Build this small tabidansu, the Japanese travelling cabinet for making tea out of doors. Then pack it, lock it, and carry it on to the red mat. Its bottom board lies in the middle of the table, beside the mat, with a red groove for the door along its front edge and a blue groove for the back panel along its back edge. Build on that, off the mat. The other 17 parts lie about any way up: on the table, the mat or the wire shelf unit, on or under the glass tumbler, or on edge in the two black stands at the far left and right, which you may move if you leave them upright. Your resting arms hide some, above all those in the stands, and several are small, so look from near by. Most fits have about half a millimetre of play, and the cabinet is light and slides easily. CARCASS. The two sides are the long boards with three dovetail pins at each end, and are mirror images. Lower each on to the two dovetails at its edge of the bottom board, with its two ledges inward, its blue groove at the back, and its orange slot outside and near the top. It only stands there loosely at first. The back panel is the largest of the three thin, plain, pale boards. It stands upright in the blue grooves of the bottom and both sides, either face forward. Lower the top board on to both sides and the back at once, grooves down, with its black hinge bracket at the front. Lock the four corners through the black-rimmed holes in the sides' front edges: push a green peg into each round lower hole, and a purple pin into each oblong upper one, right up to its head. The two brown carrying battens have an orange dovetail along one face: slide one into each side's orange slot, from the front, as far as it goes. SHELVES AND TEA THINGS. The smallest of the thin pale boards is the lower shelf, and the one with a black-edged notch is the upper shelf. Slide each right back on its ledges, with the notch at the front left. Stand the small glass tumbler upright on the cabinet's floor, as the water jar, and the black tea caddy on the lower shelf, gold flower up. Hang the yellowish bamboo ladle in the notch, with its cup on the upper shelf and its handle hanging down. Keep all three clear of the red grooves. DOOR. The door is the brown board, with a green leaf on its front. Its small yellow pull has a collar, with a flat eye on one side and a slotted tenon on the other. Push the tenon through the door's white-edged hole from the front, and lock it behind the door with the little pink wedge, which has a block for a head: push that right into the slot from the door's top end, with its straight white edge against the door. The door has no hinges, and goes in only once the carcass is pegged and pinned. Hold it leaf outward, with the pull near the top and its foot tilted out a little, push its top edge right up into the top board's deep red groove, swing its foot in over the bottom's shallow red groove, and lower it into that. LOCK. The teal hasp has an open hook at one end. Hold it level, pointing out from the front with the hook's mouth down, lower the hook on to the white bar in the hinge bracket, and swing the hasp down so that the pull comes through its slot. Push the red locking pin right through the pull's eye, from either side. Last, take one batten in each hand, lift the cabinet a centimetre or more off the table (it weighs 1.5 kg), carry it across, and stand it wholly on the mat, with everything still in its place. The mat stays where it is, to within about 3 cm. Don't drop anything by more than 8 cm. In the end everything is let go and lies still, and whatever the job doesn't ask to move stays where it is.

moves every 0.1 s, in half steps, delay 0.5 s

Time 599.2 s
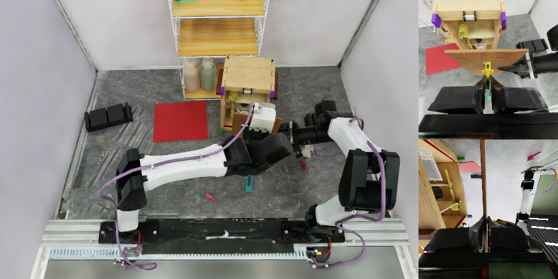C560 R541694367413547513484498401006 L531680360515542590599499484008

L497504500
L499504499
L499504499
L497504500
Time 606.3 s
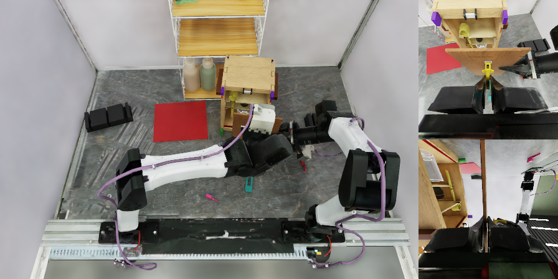C560 R541694367413547513484498401006 L530682360514542590599501485008

R501504499 L504490501
R501504499 L504490501
R501504499 L504490501
R501504499 L503492503
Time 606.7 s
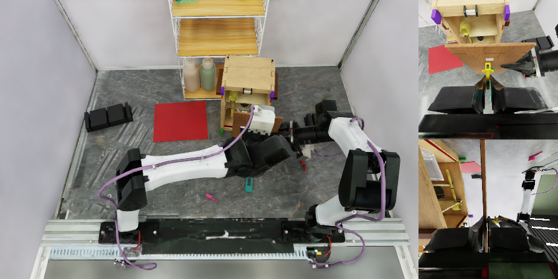C560 R541694367413547514483498401006 L530682360513543589599502484008

R501504499 L504492501
R500504500 L504492501
R500504500 L504494501
R500504500 L503494503
R500504500
R501504499
R501504499
hold
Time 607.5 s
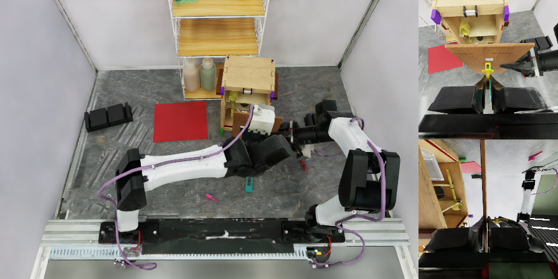C560 R541694367413547514483498401006 L530681360514543589599501484008

hold
hold
hold
hold
hold
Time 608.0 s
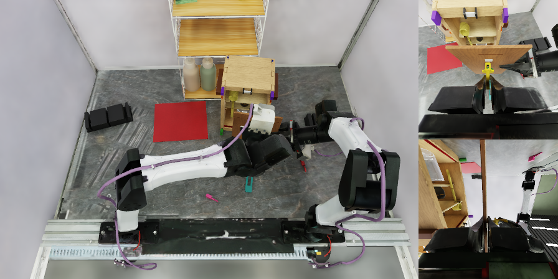C560 R542694367413548514483498401006 L530681360514542589599500484008

hold
L500500500
L501500501
L501498501
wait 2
L500506500
L500506500
L501506501
L501506501
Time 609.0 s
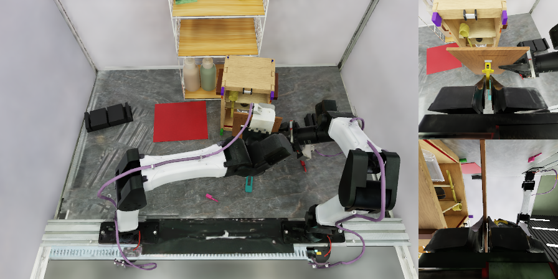C560 R542694367413548514483498401006 L531680360515542590599499484008

L500508503
L499510501
L499514501
L499514501
L499514501
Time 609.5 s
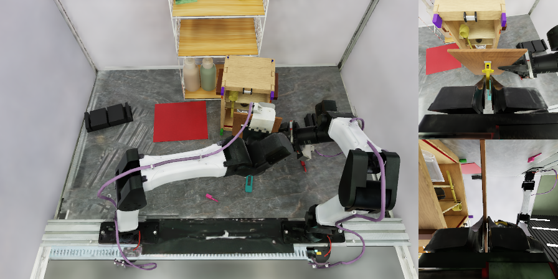C560 R542695367413548514483498401006 L531679360515541590599498484008

L500512503
L501512501
L501512501
L501512501
L501512501
L503512503
L503510503
L500506503
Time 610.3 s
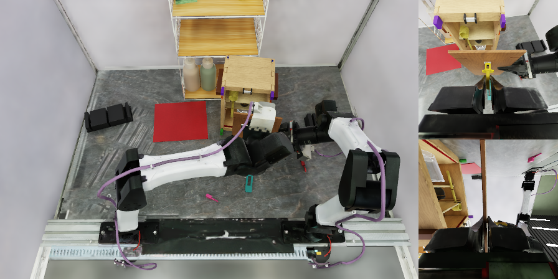C560 R542695367413548514483498401006 L531679360515541590599499484008

L500502503
L499498504
L499498504
L497498506
L497498506
L497498506
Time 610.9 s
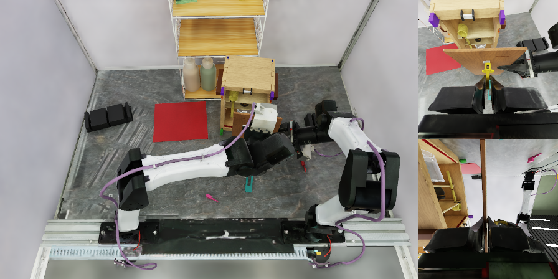C560 R542695367413548514483498401006 L532681360515542589599500483008

L499498504
L499498504
L500498503
L500500503
L500500503
L502498504
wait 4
L500500503
hold
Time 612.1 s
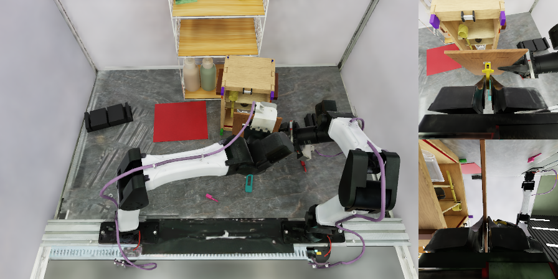C560 R542695367413548514483499401006 L531680361515542589599500483008

hold
hold
L499502501
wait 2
L497502503
L497502503
L496502502
L496504502
L494504500
L493502499
L492500500
L492498500
L492498500
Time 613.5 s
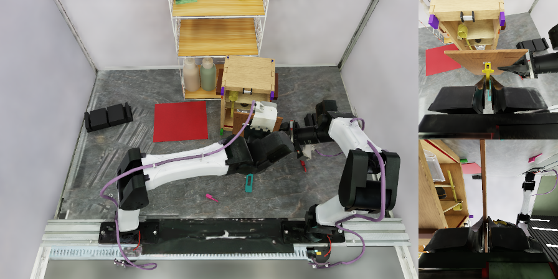C560 R542695367414548515483499402006 L532681361516542589599499483008

L492496500
L493494499
L493492499
L494492500
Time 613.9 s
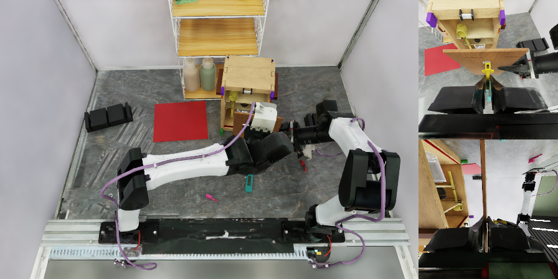C560 R542695367414548515483499402006 L532682361516542589599500483008

L496492499
L497494500
L499496499
hold
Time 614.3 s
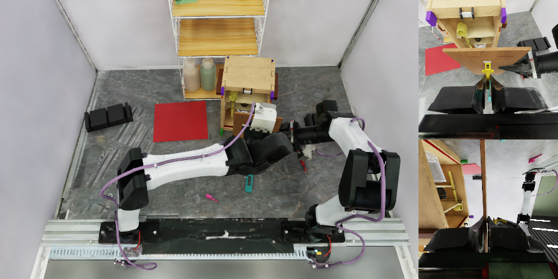C560 R542695367414548515483499402006 L532682361515543589599500483008

hold
hold
hold
hold
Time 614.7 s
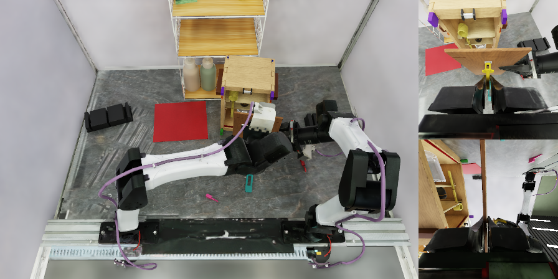C560 R542695367414548515483499402006 L531681361515542589599500483008

hold
L500496500
hold
L500496500
L500496500
L500496500
L501496499
L503496500
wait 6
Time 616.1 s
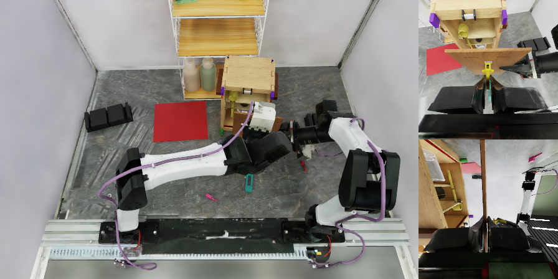C560 R542694367413547514483499401006 L531681361515543589599500483008

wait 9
L503500500
hold
hold
hold
hold
hold
hold
hold
hold
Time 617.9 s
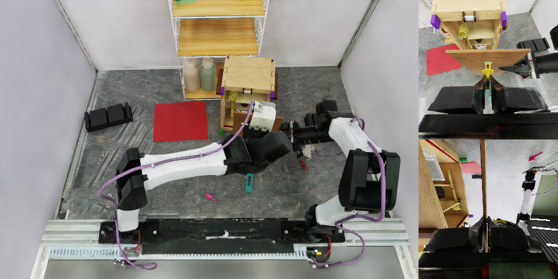C560 R542694367413547514483499401006 L531680361515543589599500483008

L500502500
hold
L500502503
hold
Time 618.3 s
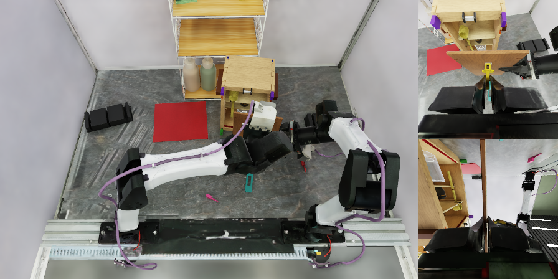C560 R542695367413548514483498401006 L531680361515542590599500483008

L502502504
L502502504
L500502506
L500502506
L500502506
L502502507
L500502508
L502500510
L502500510
L502500513
L501502514
L501500514
L502502515
L502500515
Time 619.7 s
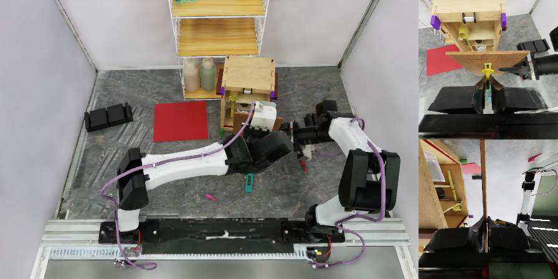C560 R542695367413548514483499401006 L531680362515542590599500484008

L502502515
L502502513
L502502513
L502502513
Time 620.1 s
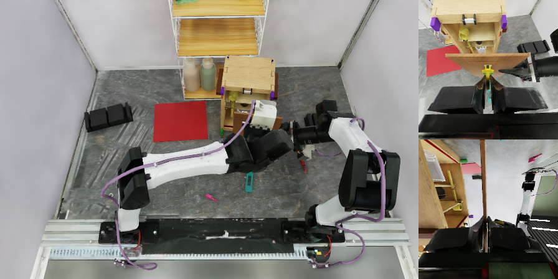C560 R542695367413548515483499401006 L532680363514541590599500484008

L502502515
L502502515
L502502513496504499492
L500502508494504500492
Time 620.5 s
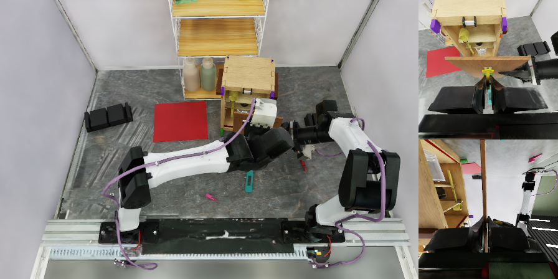C560 R542695367413548515483499401006 L532680365514541590599500485008

L500502506494504500492
L500502506494504500492
L500502506496504499492
L500502506
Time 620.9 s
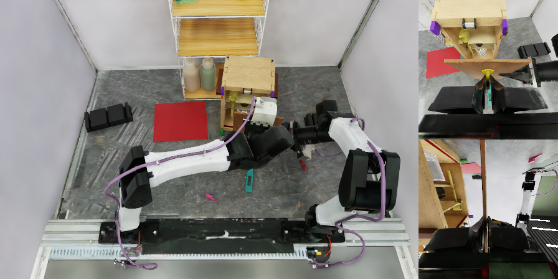C560 R542694367413548515483499401006 L532680366514540591599500485008

L500502503
hold
hold
hold
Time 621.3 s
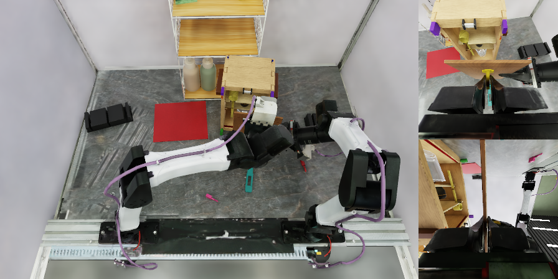C560 R542694367413548515483498402006 L532680366514541590599500485008

R499498499
R497496497
R497496497
R497498497503498503529
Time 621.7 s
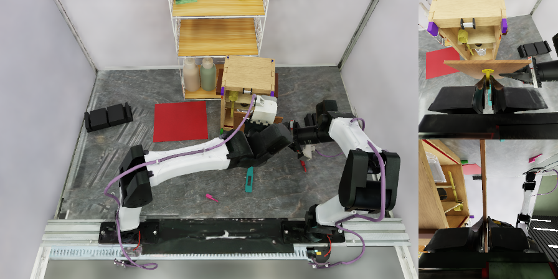C560 R542695368414549515482498402006 L532681366515542590599500483008

R497496497503498503529
R499498499501500501525
R501504501 L505500488
R501506501496504496500 L510500482
R501508501496504496500 L508498485
R503508503496504496500 L506496487
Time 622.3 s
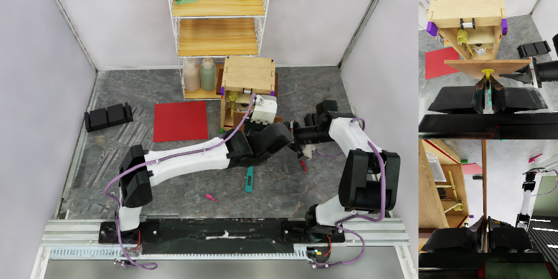C560 R542694367413547515484500401032 L531681368514542590599500485008

R504508504496502496500 L505496488
R509506505 L504496493
R516500503 L500496497
R523496502 L497496500
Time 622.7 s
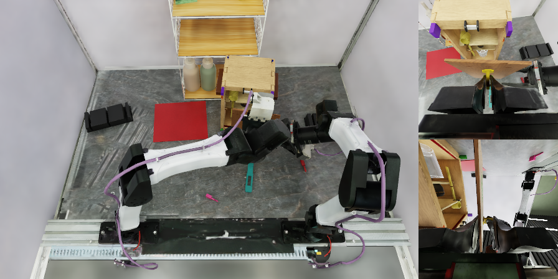C560 R541693367412546515484501401034 L531681369513542590599500485008

R533488500 L496496502
R543480501 L496496502
R547478499 L496496502
R542478495 L496496502
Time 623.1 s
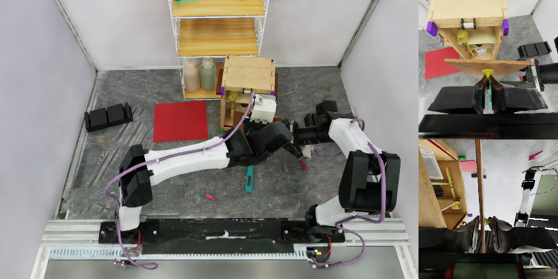C560 R541694366413546514484499401034 L532681367515542589599500484008

R535482491 L497498500
R524488492
R521490492
R521492495
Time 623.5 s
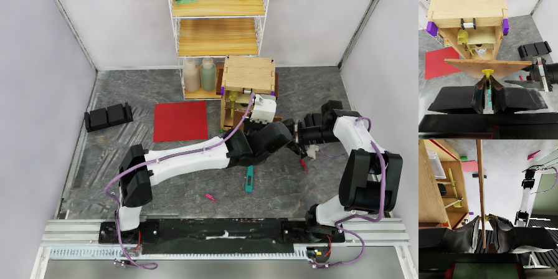C560 R546691366413547516482499402034 L532681367515542589599500484008

R524490497
R524490500
R521490498
R520492499
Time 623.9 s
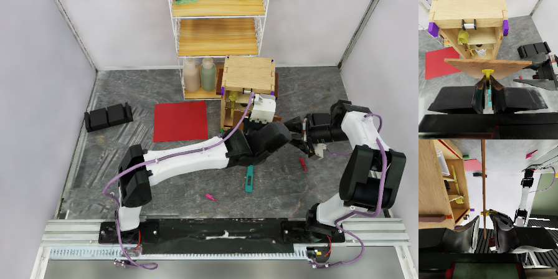C560 R550689365413547515483499402034 L532681367515542590599499484008

R514494499
R513496501
R509498502
R509498502
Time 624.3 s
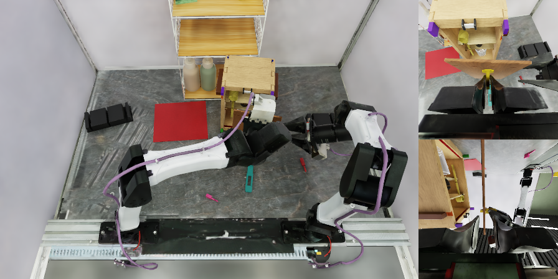C560 R553688365413547515483499401034 L532681367515542589599500484008

R509498505
R509498505
R507500504
R506500500
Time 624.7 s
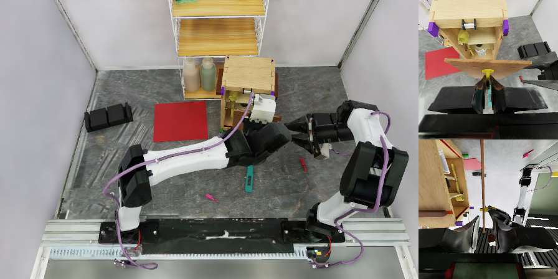C560 R554687364413547514483499401034 L532681367515542589599500484008

hold
hold
hold
hold
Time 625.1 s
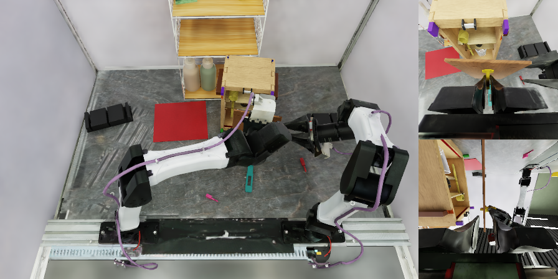C560 R554687365413547514484499401034 L532681367515542589599500484008

hold
L497500500
L496498499
L488496495501504501492
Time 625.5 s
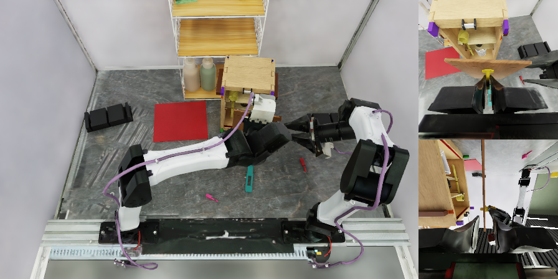C560 R555687365413548513484499401034 L532681367515542589599500484008

L483490492503508500492
L473482489504512498492
L472470486505518494492
L471466484507524493492
L472470483505532491492
R496502496503500500500 L475476486505538491492
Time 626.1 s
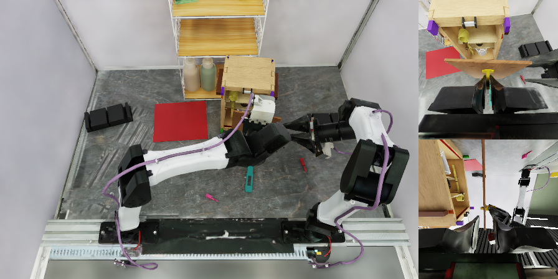C560 R555687365413548513484499401034 L530683367514543589599502483008

R491502492504496498500 L478480491504542493492
R479506476508490497500 L479482500504544493492
R467508459514482496500 L483484504504546493492
R450512439521472492500 L487488502502548491492
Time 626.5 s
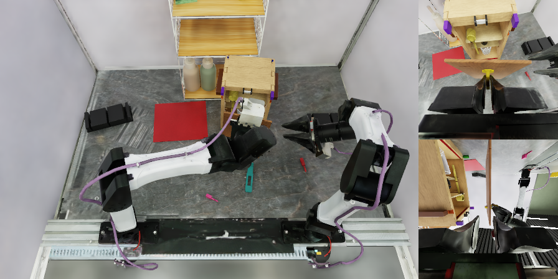C560 R555687365413548513484499401034 L521679363521540589597503476008

R440514424526464489500 L493488502502548491492
R453514439524470492500 L510488498501540493492
R456516436525470490500 L511488497501542493492
R454522434525468490500 L511488497502544491492
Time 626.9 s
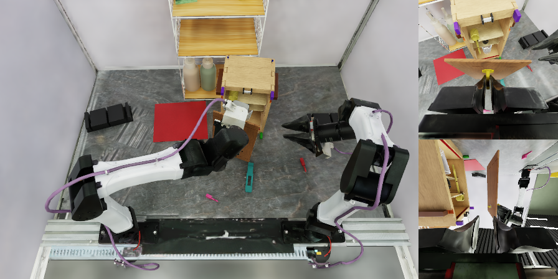C560 R554687364413548513486500401034 L512678362534539586592503462008

R457522440522470490500 L508492497501538493492
R454520434526466492500 L503486497504538493492
R456524433529464491500 L507482495505542491492
R466524445524472492500 L511488494502538491492
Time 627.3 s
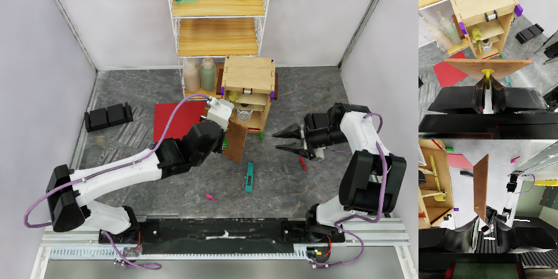C560 R546687355413550504501510401034 L506678363546539580586502449008

R467524441525468493500 L508488497502540491492
R470524443526466492500 L510484495504542490492
R467532432531458490500 L504490496504546493492
R465534425531452490500 L501488496504548493492
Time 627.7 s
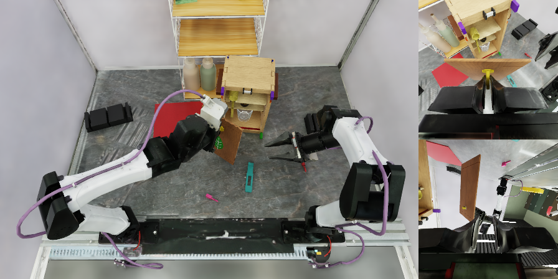C560 R539689346415553495518520404034 L502679363555540573580502439008

R472534429533454490500 L506486497504550493492
R477536433533454490500 L507490493503552494492
R480538436535454491500 L507496490501556496492
R482538440534454493500 L506496487501556496492
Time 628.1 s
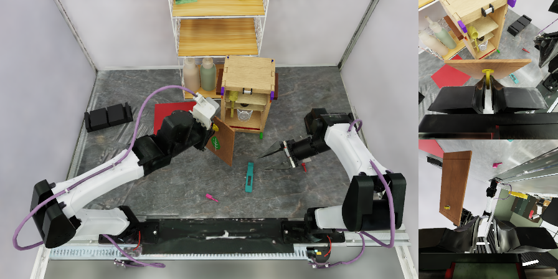C560 R533691337419557486536529411034 L497679364562540567573501432008

R483536447534454493500 L507496490500558494492
R484536453532452491500 L508494491500558494492
R485534460534452493500 L510492492500560494492
R484532467534452493500 L510484495501562493492
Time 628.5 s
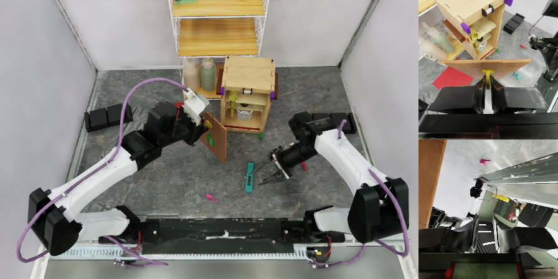C560 R529694326426563476557538427034 L493679367571539558563501422008

R483528477535452494500 L508478494502562491492
R482524484535452494500 L508478494501562490492
R480522487537452495500 L509484490501560490492
R481522488537450495500 L509486487498560490492
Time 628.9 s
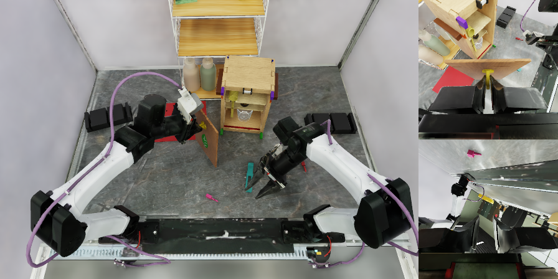C560 R526697317436569466574543448034 L489682368579542545550501413008

R480524490535450497500 L511488485497556489492
R477524493535450497500 L511486485495554487492
R473524497535450497500 L512486484495550487492
R470524500535450497500 L510486482494548486492
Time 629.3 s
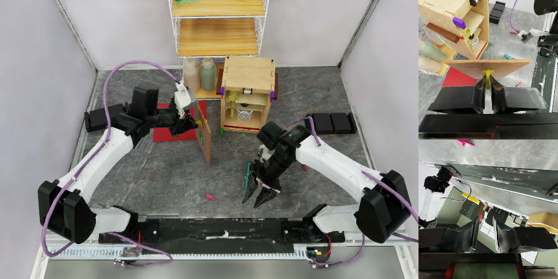C560 R524700311449576460586544473034 L486681371585543531533502406008

R468524506535450497500 L512486481492544485492
R468524509535450497500 L512486481491542483492
R468526511535450497500 L515484481488538484492
R467526513535450497500 L515482481488534481492
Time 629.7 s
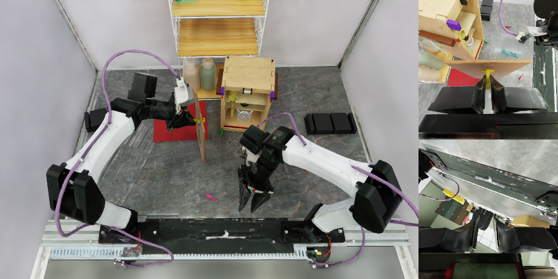C560 R521703308462583459591542501034 L484682374587546516516504401008

R463528517534450496500 L516482479486528479492
R463530520534450493500 L516480479485524478492
R459532527534450493500 L517478481483518477492
R460534532535448491500 L519476482483516477492
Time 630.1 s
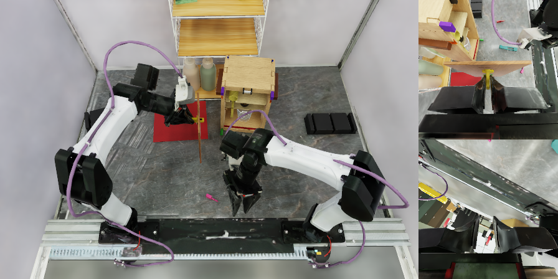C560 R515706308474589463588538529034 L484683375587549503501505400008

R458538543535448491500 L519476482485512475492
R456542552533448490500 L520476483485510475492
R461544561532452489500 L521474486485508475492
R466542561531458490500 L521476489485508475492
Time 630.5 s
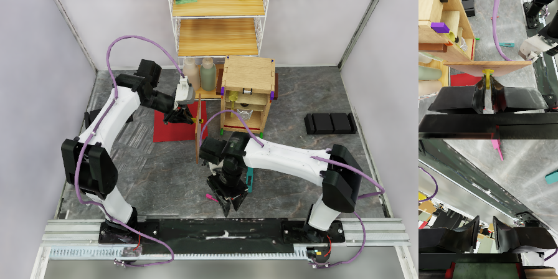C560 R508709310485594470579529553034 L483683375586551496492505400008

R476534556528462490500 L519474488488506478492
R488520537521472495500 L518476486492506479492
R489514533518476495500 L515478487494504483492
R492512530515480495500 L514480491496504486492
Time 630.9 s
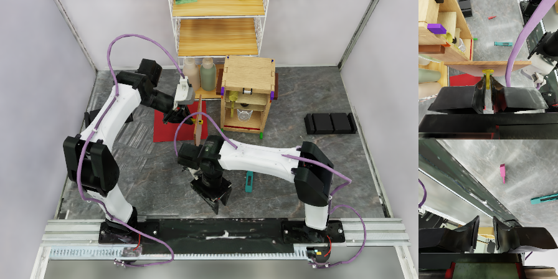C560 R499715316495598480566518573034 L483683374586551493490503401008

R486514530514482496500 L508486494498502490492
R487516526513484495500 L506492497
R493514523513486495500 L503496500
R494508519511488497500
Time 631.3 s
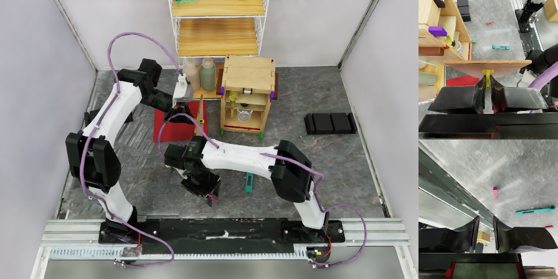C560 R496720322501599488556509583034 L484682374589545489488500401008

R494508519510488498500
R494508519510488498500
R492510520510490498500
R494508516510492498500
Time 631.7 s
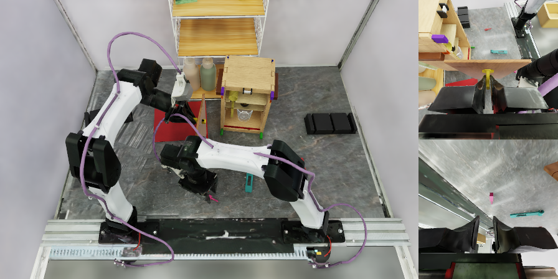C560 R494722326504600491551505586034 L486680373590541488487499401008

R496504513508494500500
R498500509507494498500
R498500509506496500500
R496500507506496500500
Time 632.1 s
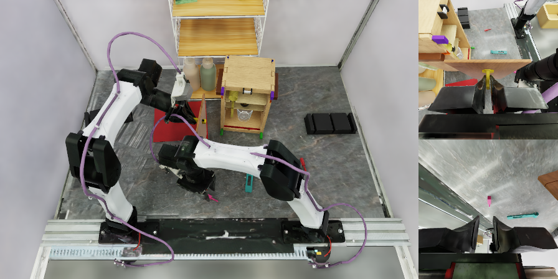C560 R493723327505600494547503588034 L486680373590541488487499401008

R499502507506496500500
R499502504506496500500
R499502504
hold
